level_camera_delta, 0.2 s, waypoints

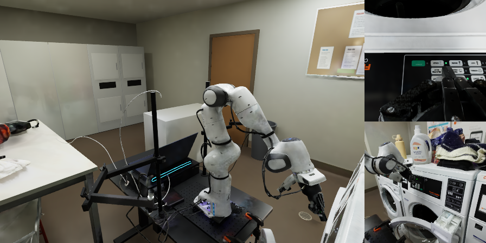R 575 620 675, 34 88 -34, 70 0 71, 0. Camera 503, 0 29 96, 100 0 0

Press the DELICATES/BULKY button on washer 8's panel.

R500507498500500500499
